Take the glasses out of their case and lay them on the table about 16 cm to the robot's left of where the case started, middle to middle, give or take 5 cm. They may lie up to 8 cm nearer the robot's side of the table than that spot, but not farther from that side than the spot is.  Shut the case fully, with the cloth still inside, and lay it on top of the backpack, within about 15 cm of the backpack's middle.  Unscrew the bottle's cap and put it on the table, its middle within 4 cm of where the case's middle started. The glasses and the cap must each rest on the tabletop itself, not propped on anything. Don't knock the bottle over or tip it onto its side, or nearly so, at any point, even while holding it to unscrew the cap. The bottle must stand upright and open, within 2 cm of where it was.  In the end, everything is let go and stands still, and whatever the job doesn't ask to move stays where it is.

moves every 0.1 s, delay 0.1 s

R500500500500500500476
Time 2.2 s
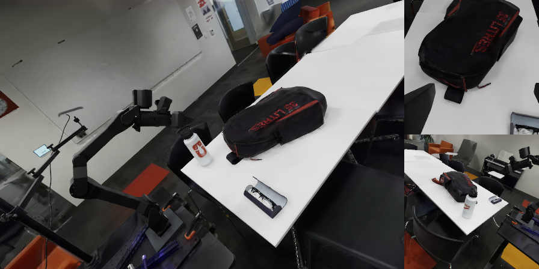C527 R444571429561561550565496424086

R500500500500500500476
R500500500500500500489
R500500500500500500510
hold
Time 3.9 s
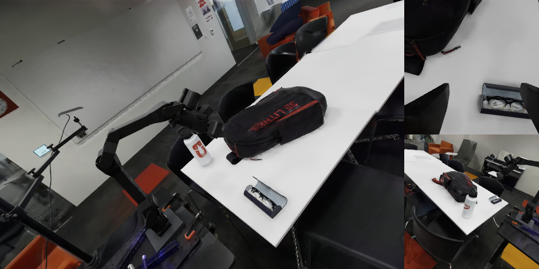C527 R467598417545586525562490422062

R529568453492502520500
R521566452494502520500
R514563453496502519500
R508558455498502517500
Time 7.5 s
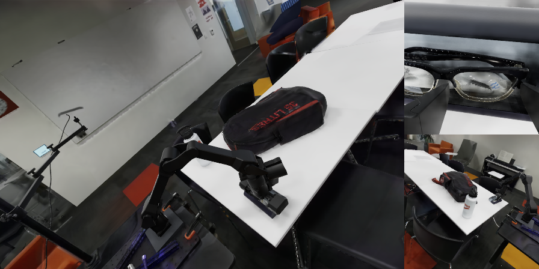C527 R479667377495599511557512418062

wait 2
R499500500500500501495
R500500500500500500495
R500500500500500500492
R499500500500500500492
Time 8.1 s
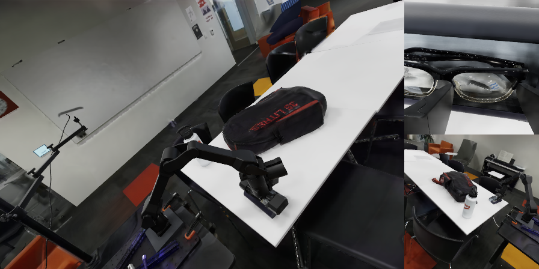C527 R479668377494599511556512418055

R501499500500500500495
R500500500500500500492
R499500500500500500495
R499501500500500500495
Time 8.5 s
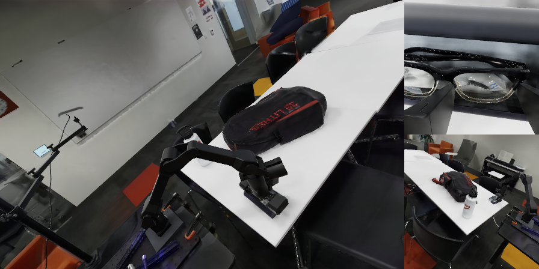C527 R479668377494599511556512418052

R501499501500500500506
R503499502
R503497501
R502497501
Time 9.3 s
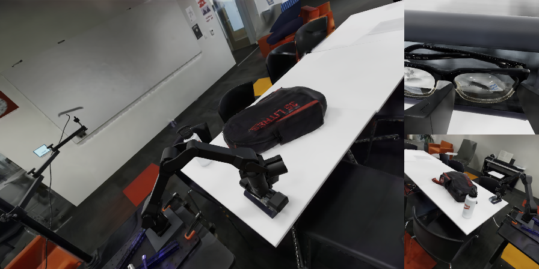C527 R480665378494599511556513418052

R500488500
R500489500
R500494500
hold
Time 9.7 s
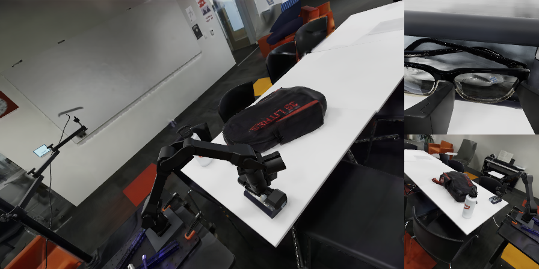C527 R480662378494599511556513418052

hold
hold
R499490499
R496467496
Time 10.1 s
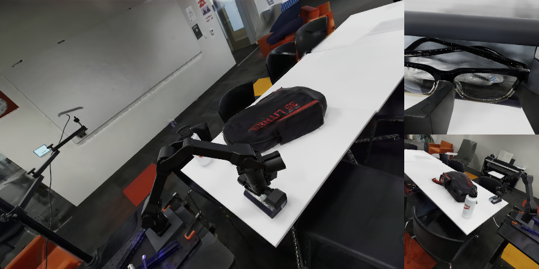C527 R480661378494599511556512418052

R491442493
R483428491
R479433492
R483455494
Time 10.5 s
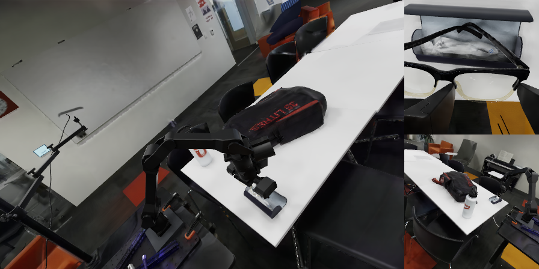C527 R477642376495599511556512418052

R492481497
R498496499
hold
hold
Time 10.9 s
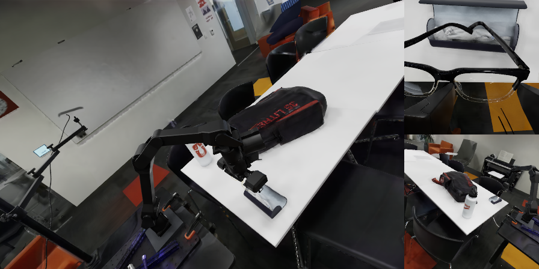C527 R473630374495599511556513418052

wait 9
R498499506500499500500
R490500521500496500500
R476500539500494501500
R464500551500492501500
R454501555500491500500
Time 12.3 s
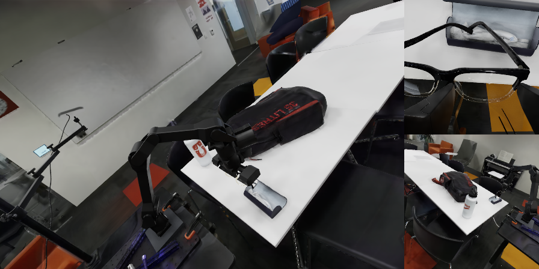C527 R466630384493599511561513422052

R449503551500490500500
R449505542500491501500
R458505529500493501500
R472503517501496500500
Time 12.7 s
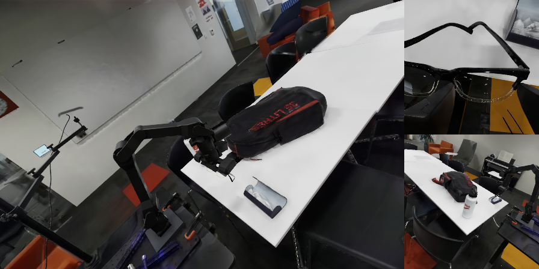C527 R447630402492599509571512431052

R488501506
R498500501
hold
hold
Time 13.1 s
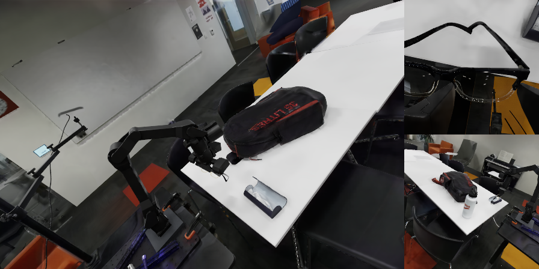C527 R442631405492599510573513432052

hold
R501505500
R504518502
R507536503
R507551503
R504558501
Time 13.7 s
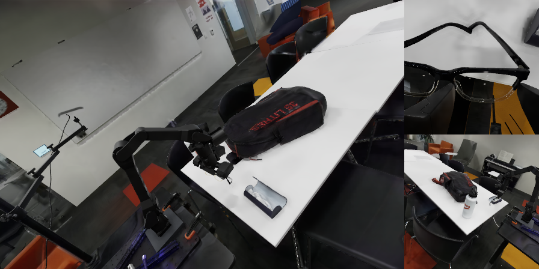C527 R444637406492599510573513432052

R500558500
R496553498
R494542498
R495526498
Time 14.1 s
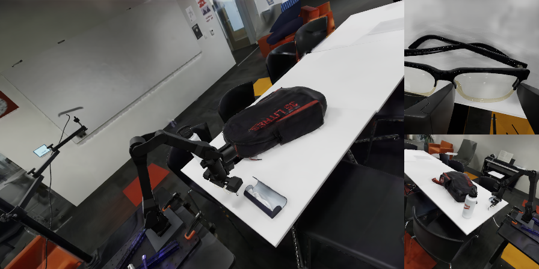C527 R444662405492599510573513432052

R498511500
R499502500
hold
hold
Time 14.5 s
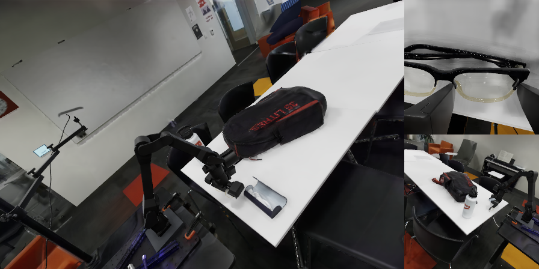C527 R443666405492599510573513432052

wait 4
R500503500
R501506500
R500507500
R499506500
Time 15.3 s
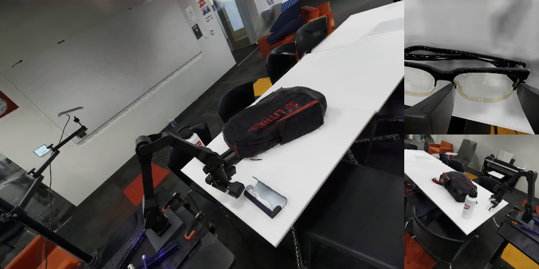C527 R443668405492599510573513432052

R499503499499500500514
R500501499499500500511
R500500499500500500506
R499499499500500500495
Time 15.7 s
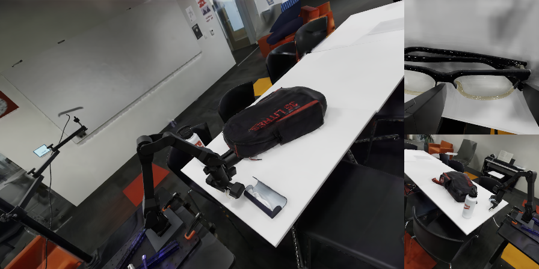C527 R443669405492599510573512432067

R500493499
R501488499
R501492499
R500491498500500501505
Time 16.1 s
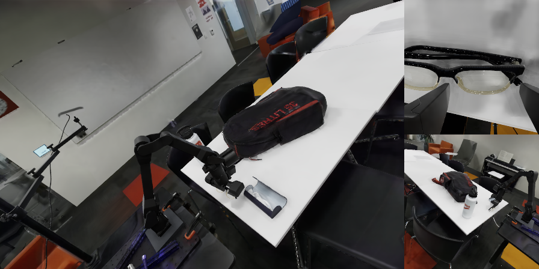C527 R443666405492599510572512432061

R501488498500500500505
R501491499
R501492499500500500521
R501489499500499500521
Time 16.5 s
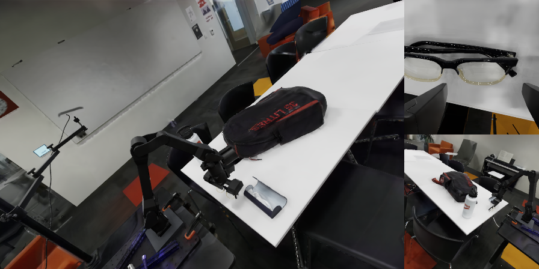C527 R443662404492599510572512432070

R501491500500499500511
R500497499
hold
hold
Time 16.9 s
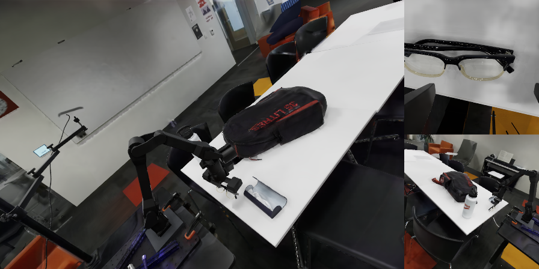C527 R443659404492599510573513432086

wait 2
R501500500500501499500
R502500500499503499500
R504500498498507500500
R508498497497510499500
R509498497496513499500
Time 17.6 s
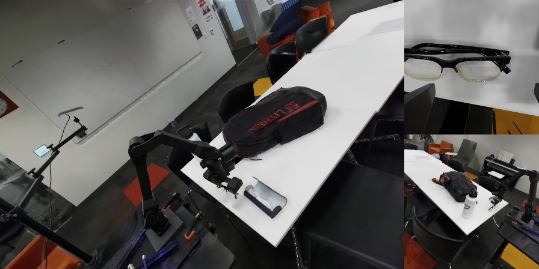C527 R445659404493599509569511428086

R511498496495516499500
R513498495494519498500
R514497495494521497500
R515496495494522496500
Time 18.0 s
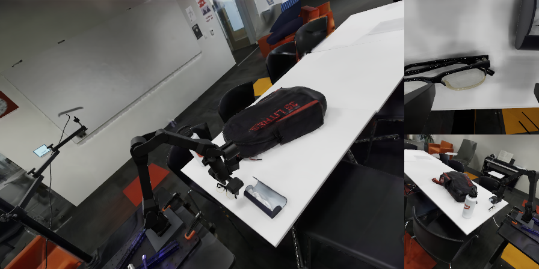C527 R449658402497600502551503414086

R517495494494524496500
R518495494494526495500
R518494494494527494500
R518494494494528494500
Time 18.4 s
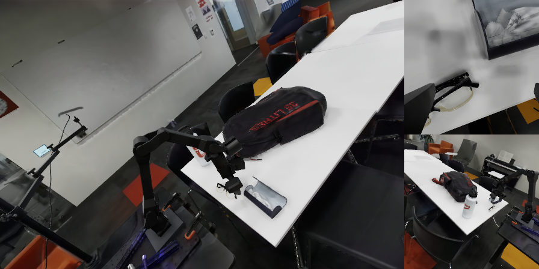C527 R456657401503600493519493402086

R518493493495528493500
R518493493495528492500
R519492493496528491500
R518492493496528490500
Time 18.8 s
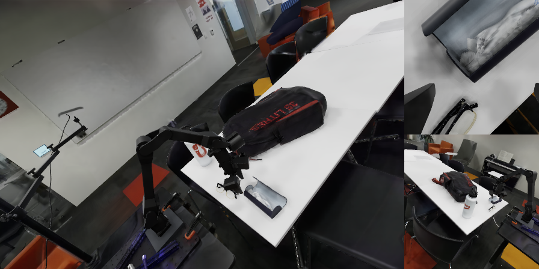C527 R463654398509598483480485403086

R517491493496527490500
R517491494497526490500
R516491494498524489500
R514492494498523489500
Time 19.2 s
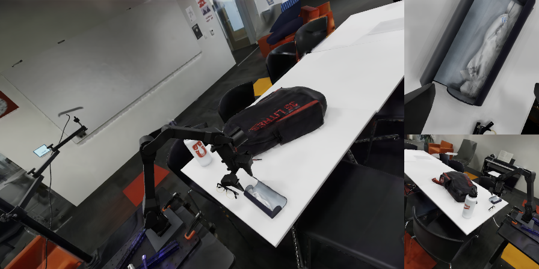C527 R470651396515595473445485418086

R513493494498522490500
R512492496499519491500
R510494496500516492500
R509494496499514493500
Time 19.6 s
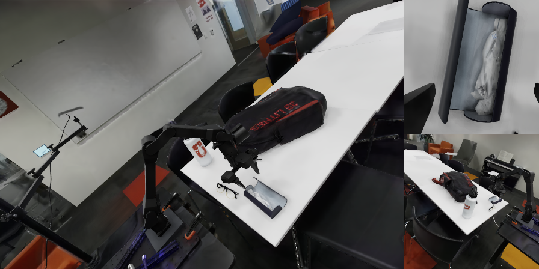C527 R475648394519592466423493437086

R506496497499512494500
R504497498500508495500
R503498498500505497500
hold
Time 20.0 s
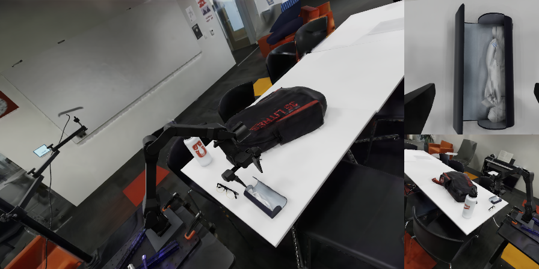C527 R478647393521590462414498448086

hold
hold
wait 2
R500506501
R500512501
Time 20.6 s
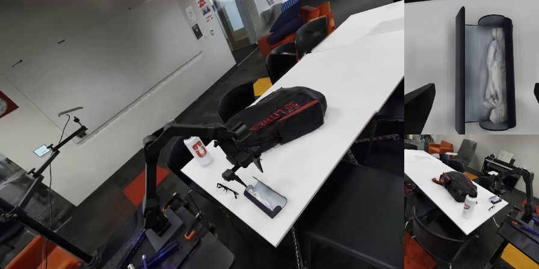C527 R478647393521590461414499449086

R500515501
R500515501
R500515501
R500512501
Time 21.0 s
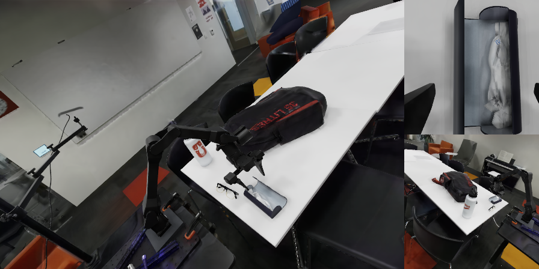C527 R478652394521590461414499449086

R500513501
R500514500
R500515500
R500515500
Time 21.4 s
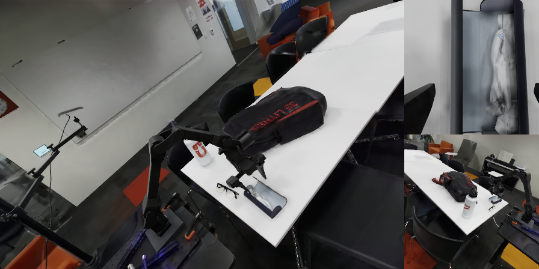C527 R478658394521590461414499449086

R500512500
R497509499
R495506498
R493501496
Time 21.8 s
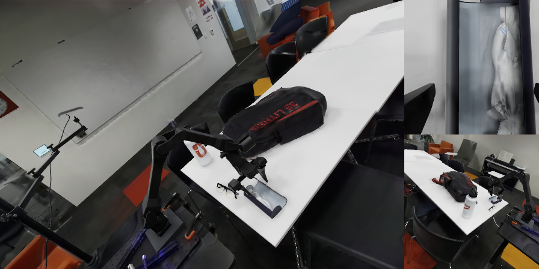C527 R477662393521590461414499449086

R492495496
R492493495
R491495496
R490496495
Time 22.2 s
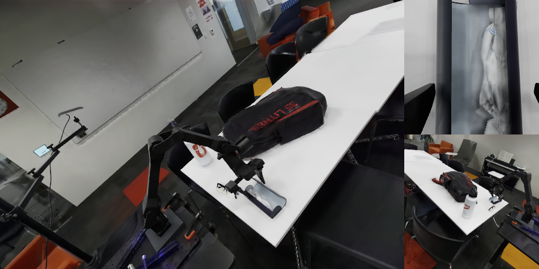C527 R474661392522590461414499450086

R489496494
R488498494
R488500494
R489501494
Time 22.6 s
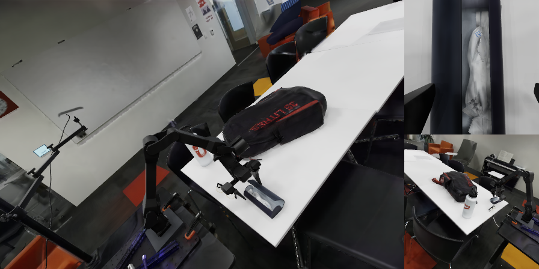C527 R471659390522590462414500450086

R488502493
R488504493
R488506494
R489507494
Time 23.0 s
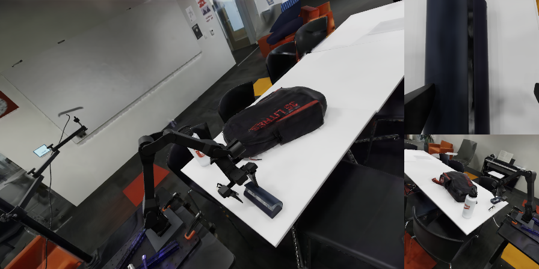C527 R467659387523589462414501450086

R489508494
R491507496
R497500499
R502494501
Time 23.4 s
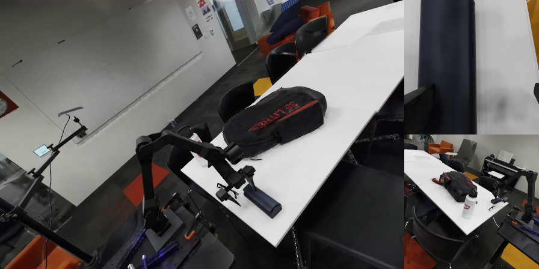C527 R464660386523589461414500450086

R506491503
R508490506
R510490506
R510490506
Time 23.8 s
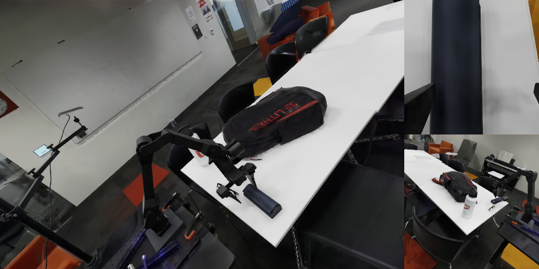C527 R466657387522590461414499450086

R507493504
R502497502
hold
hold
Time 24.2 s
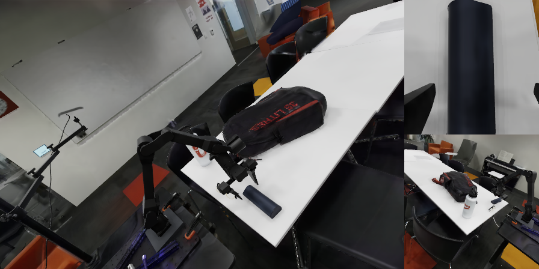C527 R468655388522590461414499449086

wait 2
R502513507
R503539519500499500500
R502547523
R501527513
R502506503
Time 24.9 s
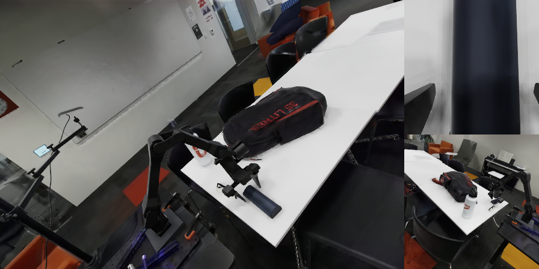C527 R469668394522590462414499448086

hold
hold
hold
hold
R500500500500500500460
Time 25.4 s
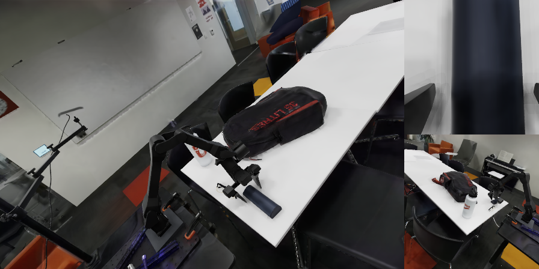C527 R469668394522590461414499449086

R500500500500500500460
R500500500500500500467
R500500500500500500485
R499500500500500500486
